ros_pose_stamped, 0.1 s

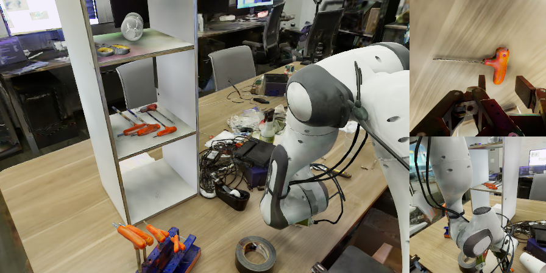R 451 -244 43, 16 -26 -95, 84 55 -1, 37. Camera 61 432 836, 65 -54 -53, -63 -77 0
pose: {position: {x: 0.4513, y: -0.2440, z: 0.0432}, orientation: {x: 0.471, y: 0.869, z: -0.077, w: 0.135}}
gripper: {position: 0.0372}

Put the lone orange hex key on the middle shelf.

pose: {position: {x: 0.4631, y: -0.2529, z: 0.0105}, orientation: {x: 0.469, y: 0.868, z: -0.077, w: 0.143}}
gripper: {position: 0.0377}
